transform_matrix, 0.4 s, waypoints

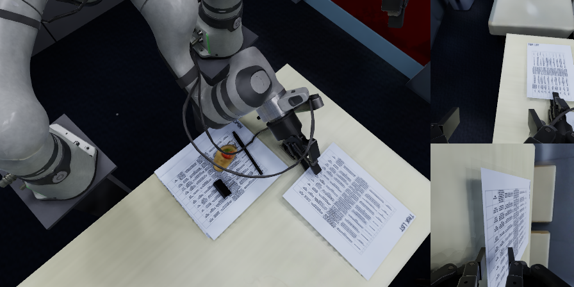R 472 143 36, 88 -12 -45, 45 -4 89, 31. L 407 355 361, 48 1 -88, 1 -100 -1, 88. Camera 426 -185 755, -25 27 -93, 73 68 0
right matrix: 0.129 0.451 0.883 0.472 0.991 -0.042 -0.123 0.143 -0.018 0.892 -0.453 0.036; gripper: 0.031
left matrix: 0.879 0.012 0.476 0.407 0.008 -1.000 0.011 0.355 0.476 -0.006 -0.879 0.361; gripper: 0.088

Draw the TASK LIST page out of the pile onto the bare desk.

right matrix: 0.130 0.463 0.877 0.434 0.991 -0.043 -0.124 0.143 -0.020 0.885 -0.465 0.037
left matrix: 0.879 0.012 0.477 0.407 0.008 -1.000 0.010 0.355 0.477 -0.005 -0.879 0.361
